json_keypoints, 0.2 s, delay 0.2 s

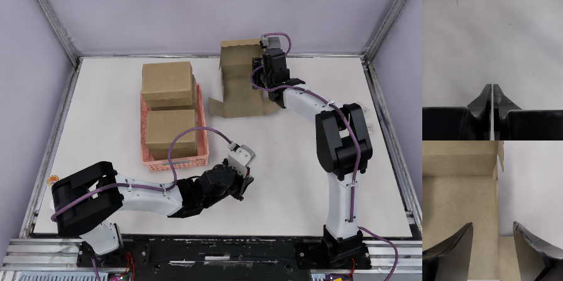R 561 -141 112, 85 8 -52, 9 -100 0, 45. L 199 -79 97, 59 -70 -39, -70 -69 18, 2. Camera -175 11 956, 50 2 -87, 1 -100 -2
{"right": {"points": [458.3, -150.4, 174.1, 557.7, -108.7, 112.2, 563.7, -173.4, 112.4]}, "left": {"points": [127.3, 5.5, 143.5, 190.9, -86.6, 98.9, 206.2, -71.5, 94.8]}}

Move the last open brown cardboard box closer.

{"right": {"points": [455.6, -150.4, 169.9, 554.0, -107.9, 106.6, 560.4, -174.1, 106.9]}, "left": {"points": [127.9, 5.4, 144.0, 192.1, -86.6, 99.9, 207.9, -70.7, 95.7]}}
